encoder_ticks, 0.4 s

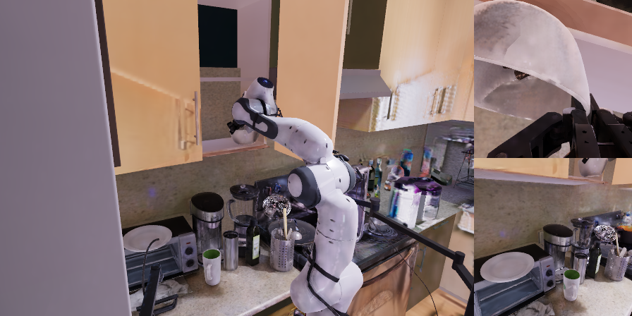R joints -7 -3 -3 -79 4 124 -23, 669 -106 686, 74 -7 -67, -9 98 -20, 8. Camera -437 655 926, 79 -56 -27, -58 -82 0
1969,2011,2019,1145,2096,3460,1790,8

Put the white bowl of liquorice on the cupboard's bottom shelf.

1959,2227,2012,1421,2126,3409,1776,0
